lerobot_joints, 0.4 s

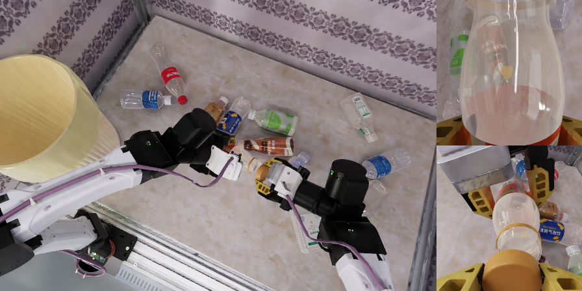R joints 22 88 60 -16 -50 -50, 313 -44 192, 16 88 -44, 97 -6 23, 39. L joints -32 88 64 -26 14 58, 334 58 154, 42 -53 -74, -89 -7 -46, 55. Camera 161 6 773, 28 13 -95, 41 -91 0
{"right_j1.pos": 22.0, "right_j2.pos": 87.5, "right_j3.pos": 60.1, "right_j4.pos": -16.0, "right_j5.pos": -50.0, "right_j6.pos": -50.5, "right_grip.pos": 42, "left_j1.pos": -31.7, "left_j2.pos": 87.9, "left_j3.pos": 64.2, "left_j4.pos": -25.7, "left_j5.pos": 14.3, "left_j6.pos": 58.0, "left_grip.pos": 59}

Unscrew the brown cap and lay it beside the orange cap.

{"right_j1.pos": 21.5, "right_j2.pos": 86.4, "right_j3.pos": 60.4, "right_j4.pos": -17.0, "right_j5.pos": -51.0, "right_j6.pos": -51.0, "right_grip.pos": 0, "left_j1.pos": -31.6, "left_j2.pos": 88.2, "left_j3.pos": 64.6, "left_j4.pos": -26.5, "left_j5.pos": 14.5, "left_j6.pos": 58.2, "left_grip.pos": 15}
